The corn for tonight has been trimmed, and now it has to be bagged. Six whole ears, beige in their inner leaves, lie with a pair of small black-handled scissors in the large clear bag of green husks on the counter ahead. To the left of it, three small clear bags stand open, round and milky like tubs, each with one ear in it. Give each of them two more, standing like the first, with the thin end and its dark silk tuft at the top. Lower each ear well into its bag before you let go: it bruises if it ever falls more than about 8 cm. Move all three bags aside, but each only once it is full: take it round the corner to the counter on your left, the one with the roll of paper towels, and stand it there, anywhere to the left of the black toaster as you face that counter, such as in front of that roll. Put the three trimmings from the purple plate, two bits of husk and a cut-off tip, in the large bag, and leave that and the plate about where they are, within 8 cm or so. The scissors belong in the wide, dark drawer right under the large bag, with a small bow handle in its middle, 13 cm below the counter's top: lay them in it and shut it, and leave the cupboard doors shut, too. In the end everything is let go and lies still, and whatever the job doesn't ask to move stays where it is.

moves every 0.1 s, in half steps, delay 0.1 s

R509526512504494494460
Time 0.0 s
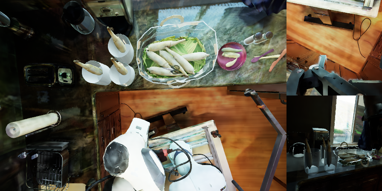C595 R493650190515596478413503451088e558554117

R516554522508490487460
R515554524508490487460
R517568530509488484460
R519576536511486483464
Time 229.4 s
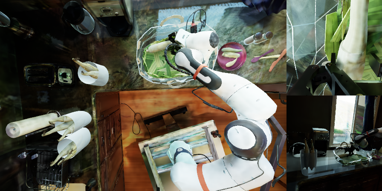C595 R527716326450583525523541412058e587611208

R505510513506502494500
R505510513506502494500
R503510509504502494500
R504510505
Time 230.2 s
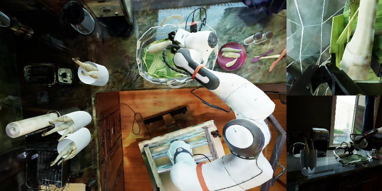C595 R527716328452583528524543413058e586611209

R505512496497502499460
R505512496497502499460
R504512494497502499460
R502504493497500499460
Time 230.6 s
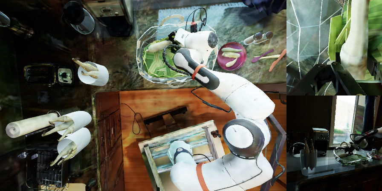C595 R527716328452583528524543413043e585611209

R502504493497500499460
R502504493497500499460
R502504493497500499460
R502504493
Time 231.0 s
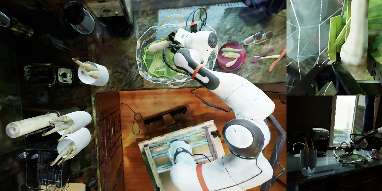C595 R527716328452583528524543413042e586610208

R502504493
R502504493
R502504493
R503470486
R506436481
R502388471499500498490
R500342464502498495490
R498356460
R486346450502492489490
R474346441505488483490
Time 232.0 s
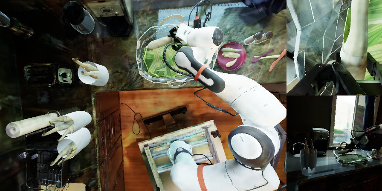C595 R527701329454583532525546415042e585602205

R463334439509486478490
R473370442506490481490
R474368441507488478490
R476364439510486475490
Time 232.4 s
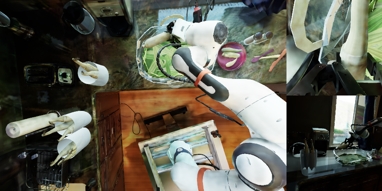C595 R522683328457583535532550420042e582590200

R470348441513486472490
R459340434516484469490
R453340428517484464490
R440354417518484462490
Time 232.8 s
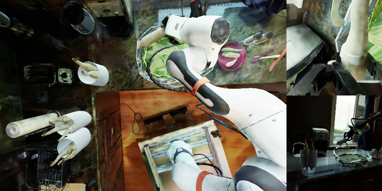C595 R516663326463583541543555428042e577578193

R432368412519484459490
R436402411518486462490
R441430413515490465490
R450450420514492467490
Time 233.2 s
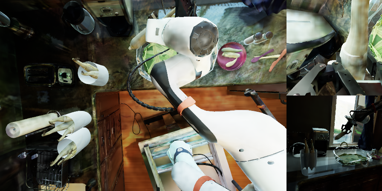C595 R501640318471582549559556442042e565565181

R469468437512496474490
R464476441513496476490
R456480442513496478490
R442482438515494477490
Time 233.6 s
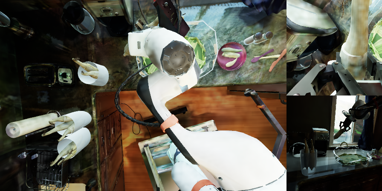C595 R492634310477581554568552449042e557559173

R449486446512496481490
R445490443512498481490
R444494444514498480490
R437496442516496479490
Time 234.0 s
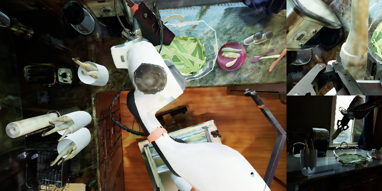C595 R483631305481580557574550455042e551557168

R452498449513498483490
R452498449513498483490
R450498450515498482490
R442498446515496482490
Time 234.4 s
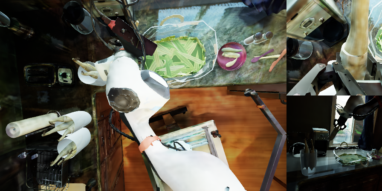C595 R470631297484576562580547463042e546556165

R456500454511498483490
R456500454511500483490
R456500454512500481490
R446498451515500477490
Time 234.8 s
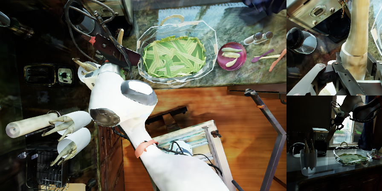C595 R459631291485573567585545470042e544556164

R457496458512502481490
R452492460513500483490
R448490463513500483490
R440490462515498482490
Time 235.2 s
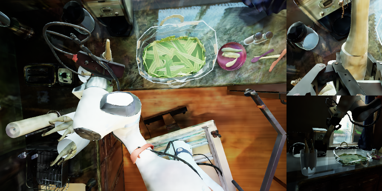C595 R450631283488569571589539477042e541556164

R449492470510500486490
R444494469510500486490
R442492468512498485490
R432494465513496483490e478514527
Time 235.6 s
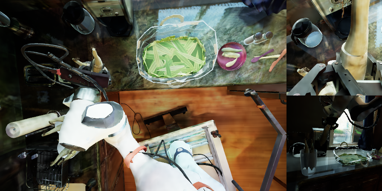C595 R440630277490565575592534482042e539557165

R445494471510498486490
R444492469512500485490
R442488470514498484490
R432488465515498484490
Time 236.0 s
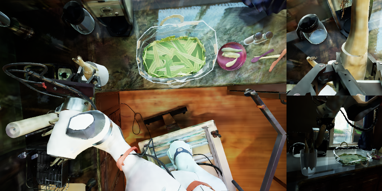C595 R429631271492561578595528488042e536559169

R446490473512498487490
R443490472510498488490
R441488472512498487490
R433486469515498484490
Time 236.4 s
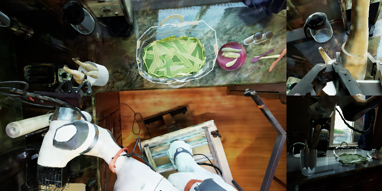C595 R418631264492557582597522495042e531561172

R444488474512500487490
R436490483515498482490
R431488497518494479490
R428488507519492476490
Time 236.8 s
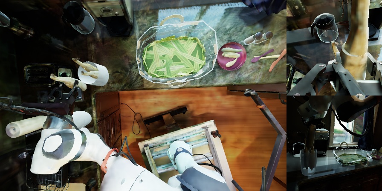C595 R407631259492551586599516500042e525566176

R450490509512496481490
R470492530511498483490
R487488547509500484490
R496484555510500486490
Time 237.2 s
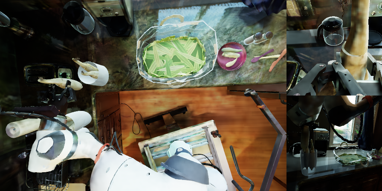C595 R398632259491545589599508506042e518571180

R501482551510500486490
R500482540509500488490
R501482532507500489490
R501480525505502492490
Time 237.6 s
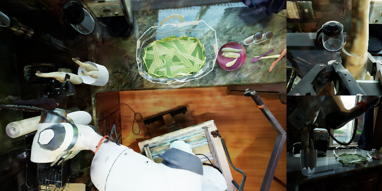C595 R397633266491542590600503508042e516574183

R500478523505502492490
R500478523505502492490
R503480525505502492490
R505480519506502494490
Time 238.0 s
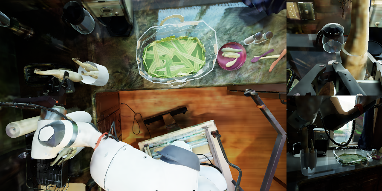C595 R396633269491541591600500510042e514576184

R507480514504502494490
R508478510
R507476508
R509476507
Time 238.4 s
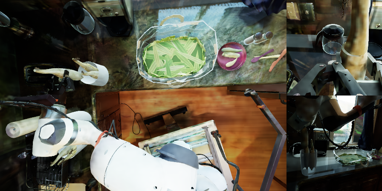C595 R395634270491540591599499510042e514577185

R509476507
R508480505
R510486503
R508492497
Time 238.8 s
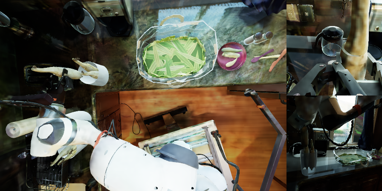C595 R396632271492539592599498510042e514577185

R505496496
R505498496
R504500499
R504502499
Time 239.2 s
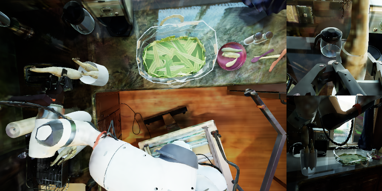C595 R396630271493538592600497509042e514577185

R504502501
R504502501
R504504499
R504504499
R503504497
R501504497
R501502497
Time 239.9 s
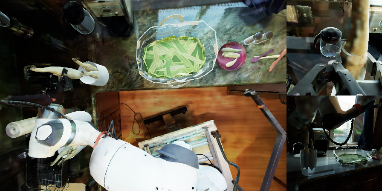C595 R396631271493539592600497509042e514577185

hold
hold
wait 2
R499524498
R499548498502500499490
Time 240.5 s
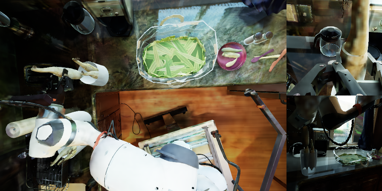C595 R396631271493539592600497509042e514577185

R497574497504500499490
R494592500
R491582503506500500490
R486584503508500499490
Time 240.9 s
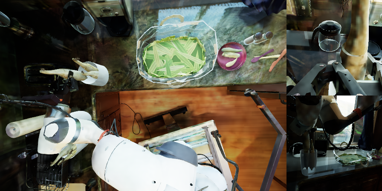C595 R398641270493540591599495509042e513579186

R484584502509502501490
R485570501509502501490
R483574500509502501490
R484570502511502502490
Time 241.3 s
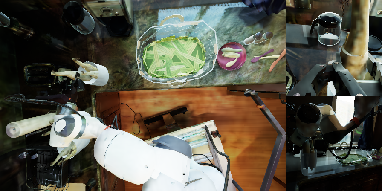C595 R398653270494540592599493510042e511583189

R484566502511502502490e460536500
R484548502510502503490e467528497
R484540502510502503490
R482530502510500503490
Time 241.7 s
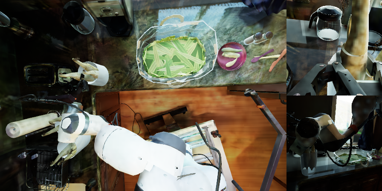C595 R398663269495539592599491509042e508587190

R482528504510500503490
R482528504508500504490
R482528504508502504490
R482526504508502504490
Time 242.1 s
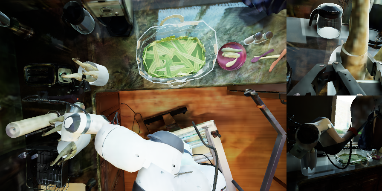C595 R398667269495538592599491510042e506588190

R481522505510502503490
R481522505510500503490
R481520505510500503490
R481516507508502504490
